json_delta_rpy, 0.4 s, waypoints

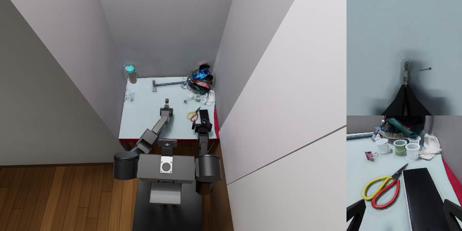R 438 -230 84, 94 0 -35, -2 -100 -4, 99. L 546 41 16, 50 -2 -86, -2 -100 1, 3. Camera -189 -35 1363, 46 2 -89, 4 -100 0

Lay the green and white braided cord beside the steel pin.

{"right": {"position": {"x": 0.1, "y": 0.0, "z": 0.2}, "rotation": {"roll": 0.0, "pitch": -0.1, "yaw": 0.0}}, "left": {"position": {"x": 5.0, "y": 7.3, "z": -0.4}, "rotation": {"roll": 0.7, "pitch": 0.2, "yaw": 0.5}, "grip": 0.00}}
